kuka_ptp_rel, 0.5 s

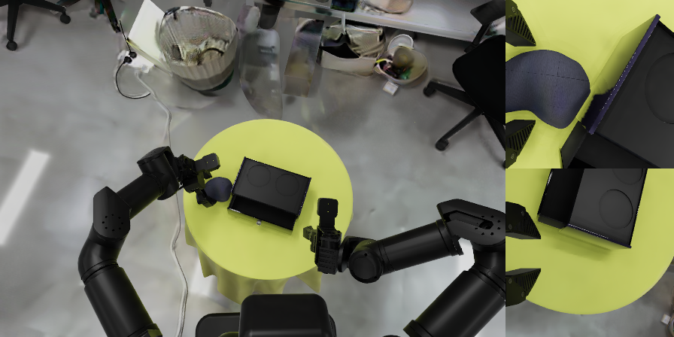R joints -117 -48 144 -149 -139 -28 -65, 351 -159 141, 42 -3 -91, -8 -100 -1, 38. L joints -94 36 -127 -69 56 20 -42, 539 185 17, 7 -31 -95, -98 -19 0, 89. Camera 71 42 1279, 40 0 -92, -2 -100 -1

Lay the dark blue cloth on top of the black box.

R: PTP_REL {A1 0.02, A2 -0.05, A3 -0.02, A4 0.05, A5 0.03, A6 0.02, A7 -0.04}
R: GRIP(38.5)
L: PTP_REL {A1 0.00, A2 -0.38, A3 0.02, A4 0.65, A5 -0.21, A6 -0.22, A7 -0.99}
L: GRIP(60.5)
